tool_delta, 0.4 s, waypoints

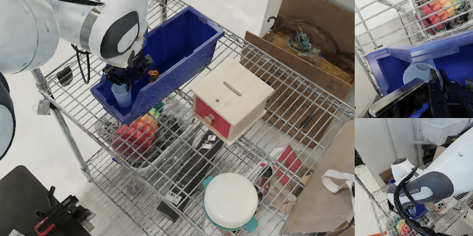R -126 835 605, -8 100 -4, 90 9 43, 4. Camera 903, 0 86 52, 100 0 0

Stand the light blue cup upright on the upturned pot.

R499500501501499500496
